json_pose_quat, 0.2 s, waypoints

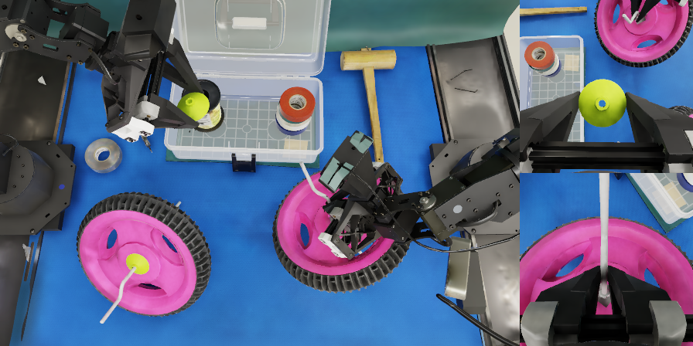R -83 -133 166, 31 45 -84, 79 -61 -4, 3. L 6 69 339, -6 -69 -72, -100 8 1, 42. Camera -266 -23 805, 35 1 -93, 0 -100 -1
{"right": {"position": [-0.083, -0.133, 0.166], "rotation": [0.143, -0.862, -0.419, -0.247], "gripper": 0.003}, "left": {"position": [0.006, 0.069, 0.339], "rotation": [0.276, 0.629, -0.683, 0.248], "gripper": 0.042}}

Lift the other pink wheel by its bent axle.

{"right": {"position": [-0.063, -0.131, 0.192], "rotation": [0.203, -0.806, -0.477, -0.285], "gripper": 0.000}, "left": {"position": [-0.005, 0.022, 0.343], "rotation": [0.277, 0.628, -0.682, 0.251], "gripper": 0.035}}
